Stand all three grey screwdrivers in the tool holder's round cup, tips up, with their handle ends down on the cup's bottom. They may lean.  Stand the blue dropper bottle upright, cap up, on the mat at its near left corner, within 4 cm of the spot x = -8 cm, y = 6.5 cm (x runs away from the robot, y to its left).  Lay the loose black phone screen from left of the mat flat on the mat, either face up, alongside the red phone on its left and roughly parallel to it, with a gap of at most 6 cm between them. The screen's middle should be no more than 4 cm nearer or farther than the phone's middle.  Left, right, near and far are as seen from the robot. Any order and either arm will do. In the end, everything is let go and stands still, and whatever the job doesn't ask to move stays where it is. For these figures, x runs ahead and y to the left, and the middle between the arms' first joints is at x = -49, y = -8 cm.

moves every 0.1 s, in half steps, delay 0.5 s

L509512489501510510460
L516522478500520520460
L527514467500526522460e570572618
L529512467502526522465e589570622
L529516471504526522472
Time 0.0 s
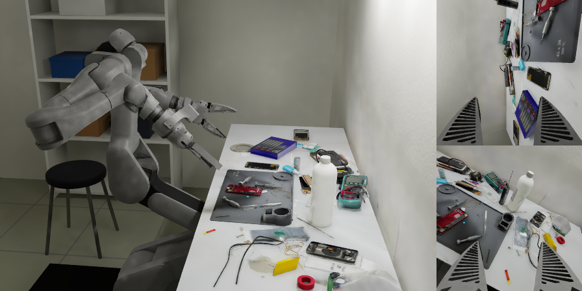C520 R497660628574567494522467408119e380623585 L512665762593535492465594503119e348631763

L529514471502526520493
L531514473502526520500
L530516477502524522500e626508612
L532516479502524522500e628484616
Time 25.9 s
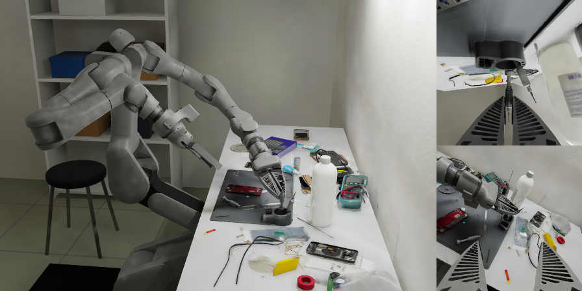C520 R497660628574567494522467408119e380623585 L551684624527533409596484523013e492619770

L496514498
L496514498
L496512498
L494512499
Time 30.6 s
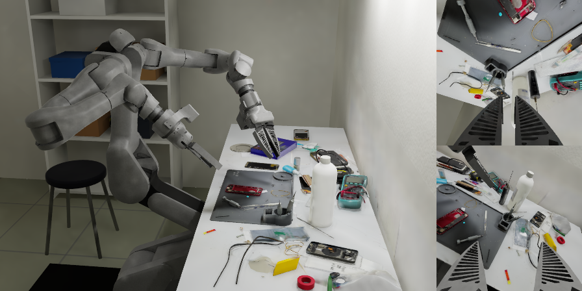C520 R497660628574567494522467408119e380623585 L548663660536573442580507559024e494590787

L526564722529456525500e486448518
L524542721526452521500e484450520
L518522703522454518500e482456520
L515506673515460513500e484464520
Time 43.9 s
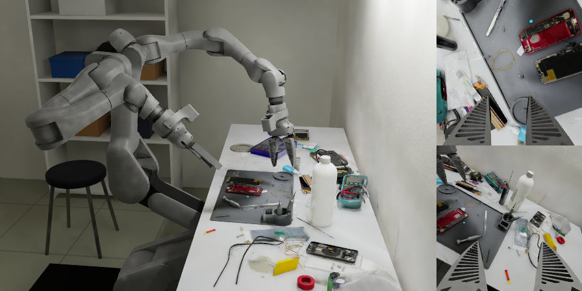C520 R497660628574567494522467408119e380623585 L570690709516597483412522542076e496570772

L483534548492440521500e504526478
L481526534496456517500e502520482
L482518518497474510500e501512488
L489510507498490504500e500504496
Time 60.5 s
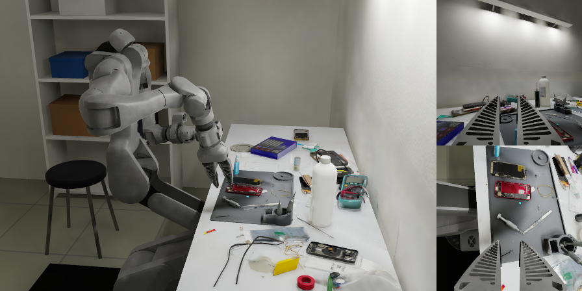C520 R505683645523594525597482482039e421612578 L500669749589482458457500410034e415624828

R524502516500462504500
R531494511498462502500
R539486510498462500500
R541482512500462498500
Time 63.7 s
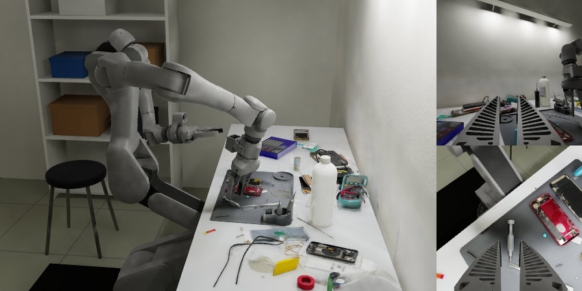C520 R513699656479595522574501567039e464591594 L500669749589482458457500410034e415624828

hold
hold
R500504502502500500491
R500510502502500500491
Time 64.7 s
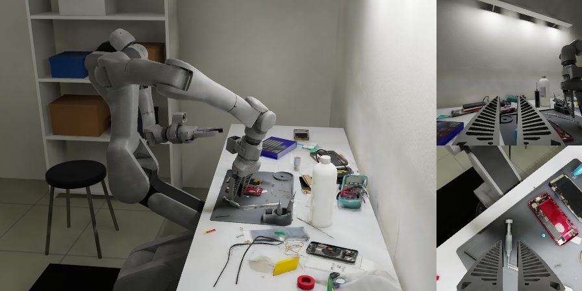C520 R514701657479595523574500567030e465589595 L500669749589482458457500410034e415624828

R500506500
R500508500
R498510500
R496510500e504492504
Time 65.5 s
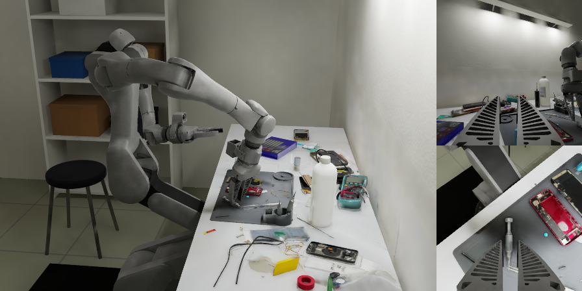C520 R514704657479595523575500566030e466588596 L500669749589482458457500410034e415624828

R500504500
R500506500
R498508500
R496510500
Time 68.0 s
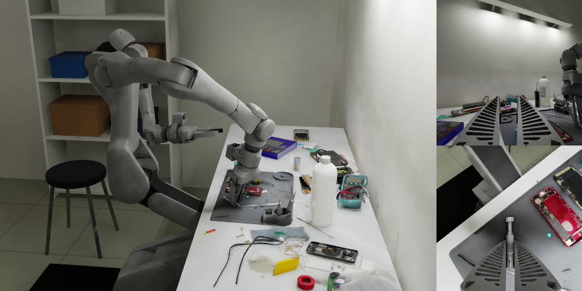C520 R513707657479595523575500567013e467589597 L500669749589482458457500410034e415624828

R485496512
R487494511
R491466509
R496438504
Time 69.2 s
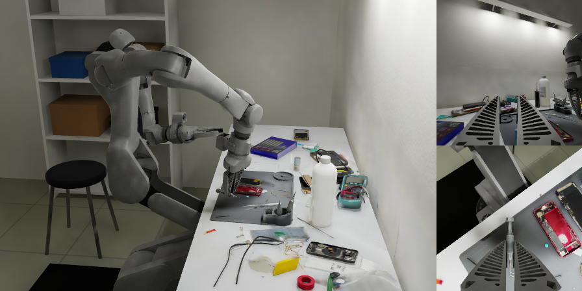C520 R508698659489598517568495573013e461578593 L500669749589482458457500410034e415624828

R508468501491484469500e468484483
R506468503491484471500
R508468503491482471500
R508468503491482469500
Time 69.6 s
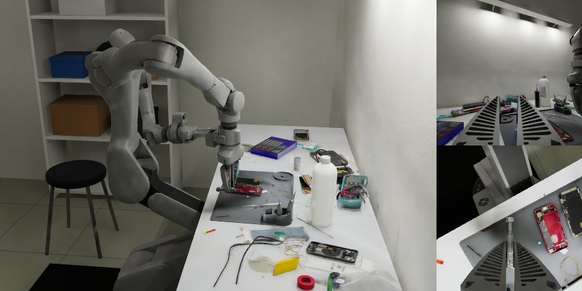C520 R509693659507599509556489582013e456571590 L500669749589482458457500410034e415624828

R506476503494490480500
R504486504499498494500
R508492501
R506494501
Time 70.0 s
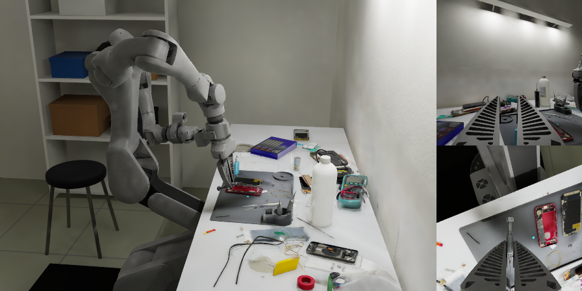C520 R510688659526596504542485589013e451568588 L500669749589482458457500410034e415624828

R504496502
R504496502
R504496500
R504496500
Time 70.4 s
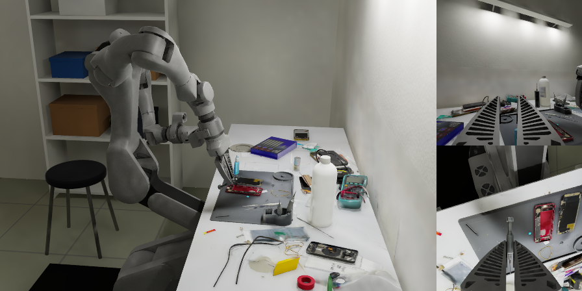C520 R510686659533594503537484591013e450566587 L500669749589482458457500410034e415624828

hold
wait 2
R504500500e502502500
R514500499500498496500e500506498
R530502495499498490500e500514496
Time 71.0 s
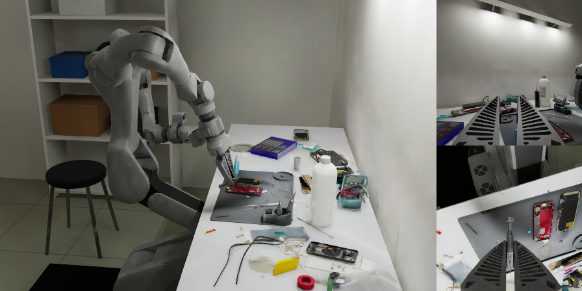C520 R511685659534594503537483591013e449566587 L500669749589482458457500410034e415624828

R543504490499496486500e497522492
R553506485498496484500e495528490
R560508480498496482500e493532489
R566508477496496478500e491538487
R569506471496494476500e489540487
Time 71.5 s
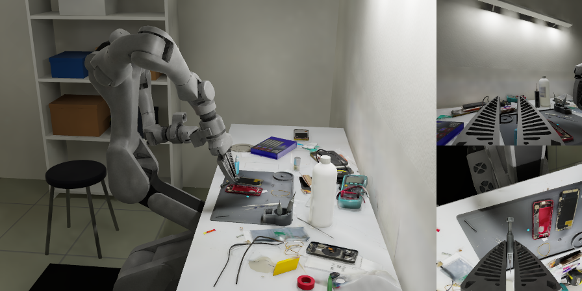C520 R514685659537593504535482592013e449567587 L500669749589482458457500410034e415624828

R569506467495494474500e484542485
R569504463493494475500e482544486
R562504462491492475500e480546486
R556504460489492473500e477546486
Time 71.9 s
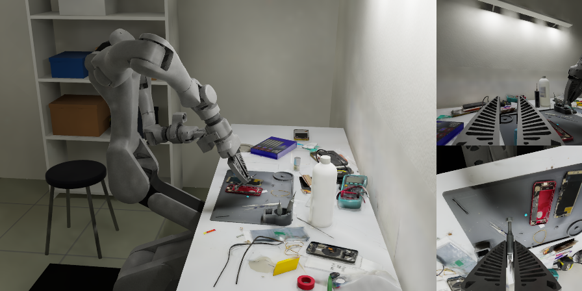C520 R528684656551586504528479594013e448572585 L500669749589482458457500410034e415624828

R546506459487492473500e477546488
R538508458487492475500e473544489
R528508459486492477500e471542489
R521508464486490479500e469538491
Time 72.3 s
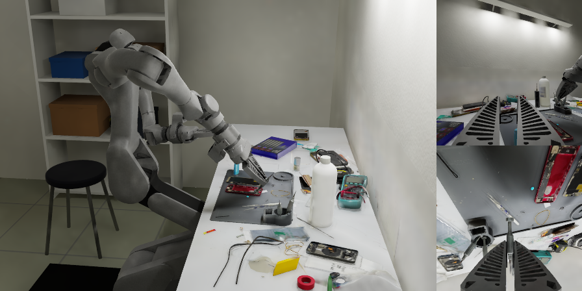C520 R542682651565576503520479596013e445579582 L500669749589482458457500410034e415624828

R511510467486490479500e469534491
R503512472486490481500e469532493
R496512476486490485500e471528495
R492512481489492487500e473524495
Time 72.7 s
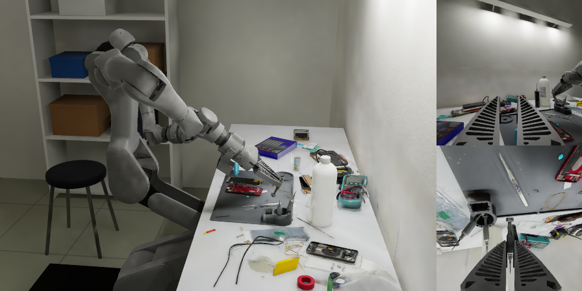C520 R553680643580560503507486599013e440588580 L500669749589482458457500410034e415624828

R490514485489492489500e478520496
R487514489491494493500e482516498
R489512493493496495500e486510497
R492510497e492506499
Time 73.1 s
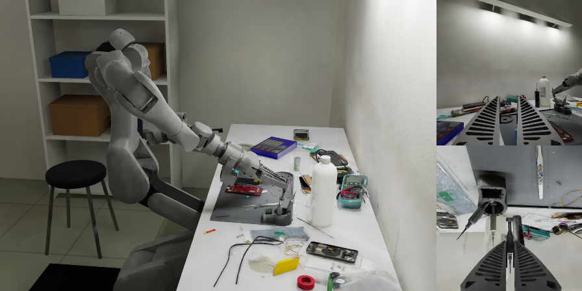C520 R556680638587549504498495600013e435594578 L500669749589482458457500410034e415624828

R494508497e494502499
hold
hold
hold
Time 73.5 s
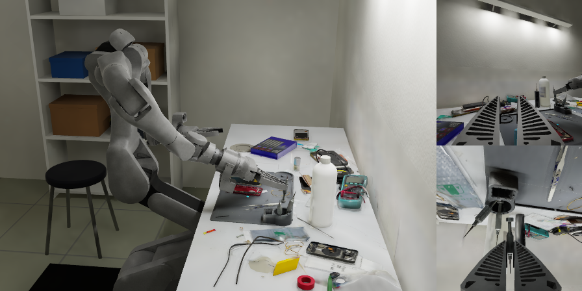C520 R555680636591542505493503600013e431597578 L500669749589482458457500410034e415624828

hold
hold
hold
R497506494
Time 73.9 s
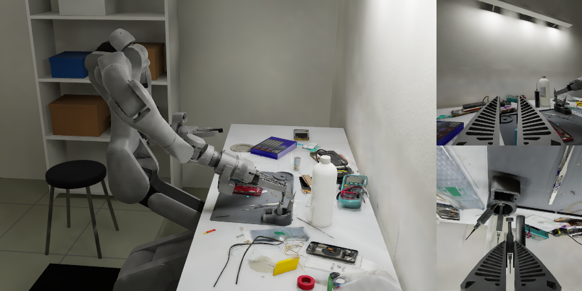C520 R554682636591541506492504600013e430598578 L500669749589482458457500410034e415624828

R497512488
R497518486
R495520492
R496520500
R498518504
R500516504
R498514504
R498512504
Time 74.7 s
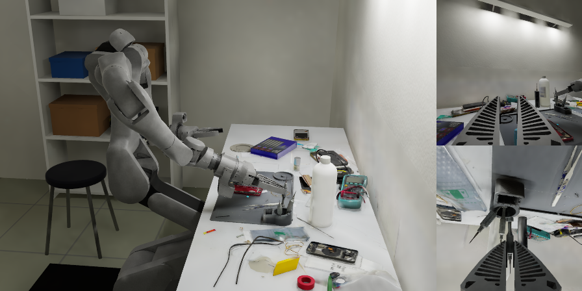C520 R554683634591541505493504600013e430599578 L500669749589482458457500410034e415624828

R500510504
R500508504
R500508502
R500508502
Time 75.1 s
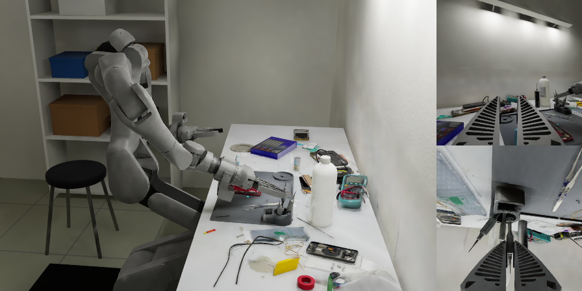C520 R554687634591541505493504600013e431600578 L500669749589482458457500410034e415624828

R500508502
R500506502
R500506502
R500504502
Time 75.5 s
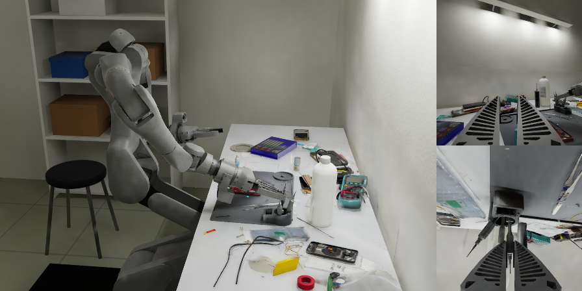C520 R554689634591542505493504600013e433601579 L500669749589482458457500410034e415624828

R500504502
R500504502
R500506502
R500506502
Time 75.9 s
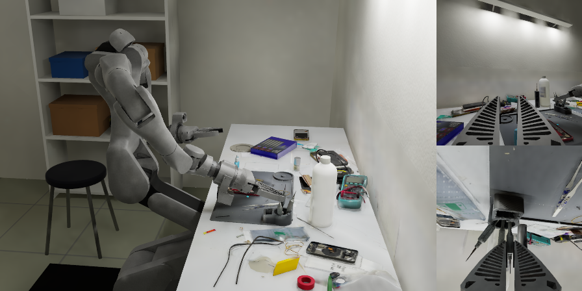C520 R554690634591542505493504600013e433601579 L500669749589482458457500410034e415624828

R500504502
R502504502
R502504502
R500506502
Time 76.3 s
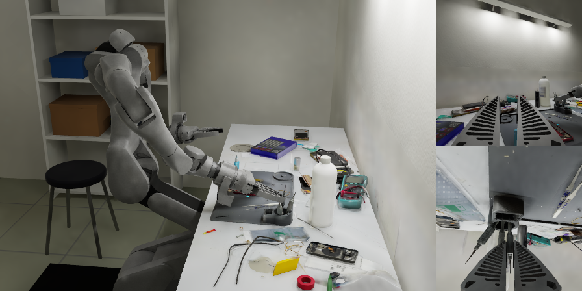C520 R554691634591542505493504600013e434602579 L500669749589482458457500410034e415624828

hold
hold
hold
hold
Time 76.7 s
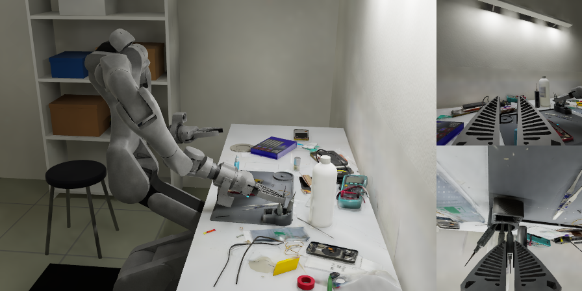C520 R554692634591541505493504600013e434602579 L500669749589482458457500410034e415624828

R500498502500498500514
R500498500500498500513
R500500500500500500509
hold
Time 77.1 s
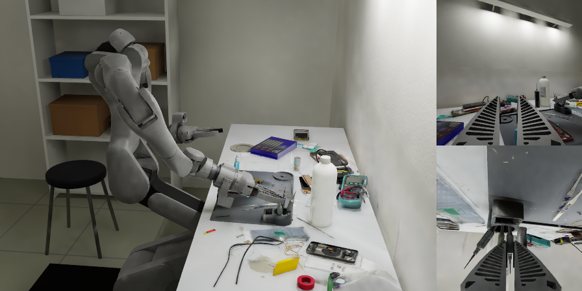C520 R554693634591542505492504600013e434603579 L500669749589482458457500410034e415624828

hold
hold
R480466500
R460430500
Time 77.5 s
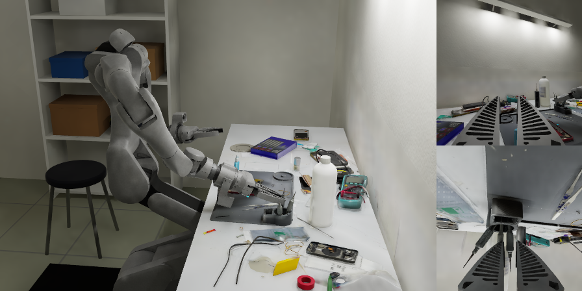C520 R554692634591541506492503600025e434603579 L500669749589482458457500410034e415624828

R455396494
R457382492
R483412494501502494500
R514432501503500490500e460506506
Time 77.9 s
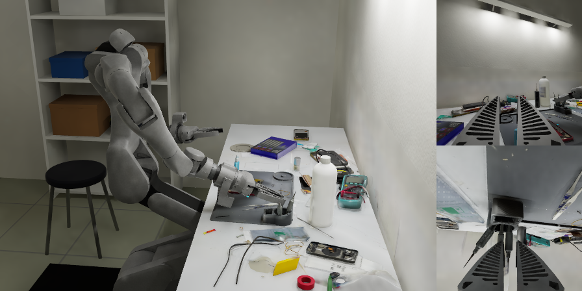C520 R552692635590542506492504600025e429601579 L500669749589482458457500410034e415624828

R514466503501500494500
R504492502
hold
hold
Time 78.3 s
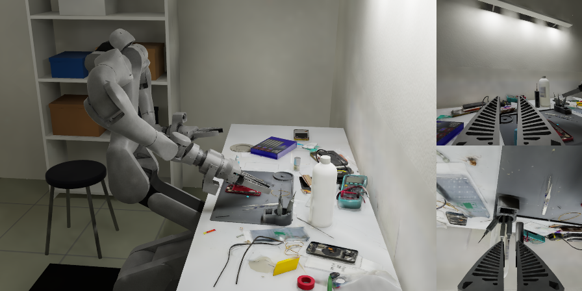C520 R541678634590544505492504600025e413598577 L500669749589482458457500410034e415624828

hold
hold
hold
hold
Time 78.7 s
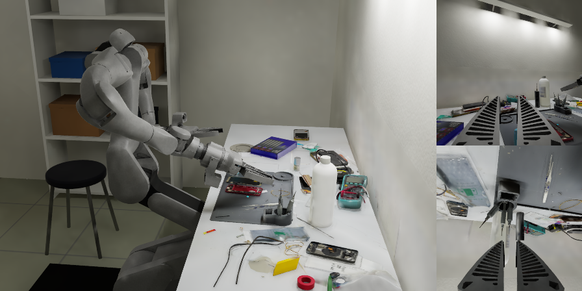C520 R543673634591541506492504600025e410599577 L500669749589482458457500410034e415624828

hold
hold
hold
hold
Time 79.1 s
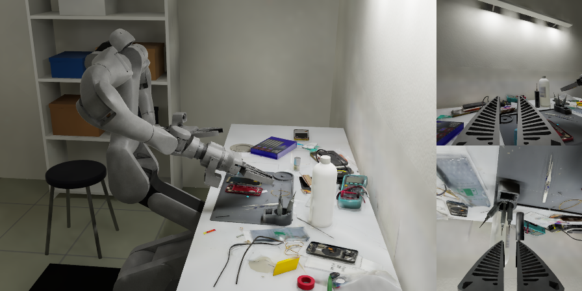C520 R543673634591541506492504600025e410599577 L500669749589482458457500410034e415624828

hold
hold
hold
hold
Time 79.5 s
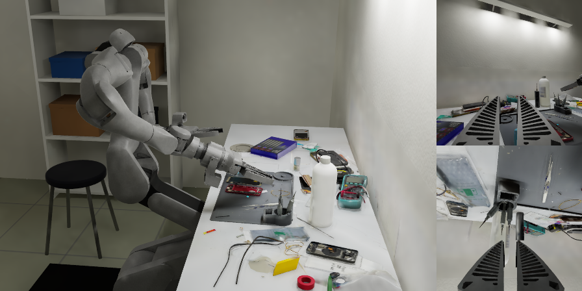C520 R543673634591541506492504600025e410599577 L500669749589482458457500410034e415624828

done
